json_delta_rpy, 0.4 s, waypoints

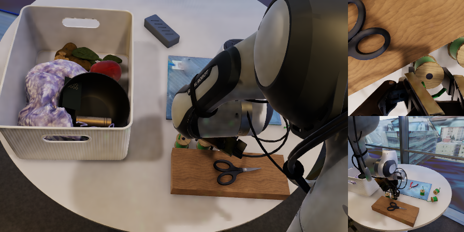R 459 16 28, 0 0 -100, 48 87 0, 38. Camera -26 190 847, 56 -9 -83, 3 -99 13

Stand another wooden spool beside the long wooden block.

{"arm": {"position": {"x": 0.2, "y": -0.2, "z": 3.2}, "rotation": {"roll": 0.1, "pitch": 0.5, "yaw": 0.3}, "grip": 0.00}}
